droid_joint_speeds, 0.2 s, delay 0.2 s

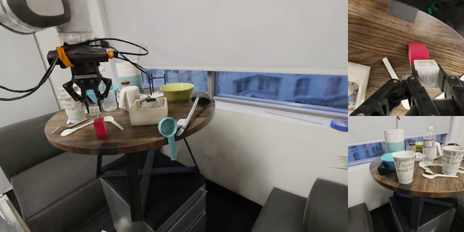R joints 13 -38 -23 -148 -14 111 -52, 350 -79 100, 0 3 -100, -79 61 2, 31. Camera 82 -606 271, 73 57 -38, 59 -81 -7

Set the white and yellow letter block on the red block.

[0.01, -0.01, -0.01, 0.00, -0.01, -0.01, 0.01, 1.00]
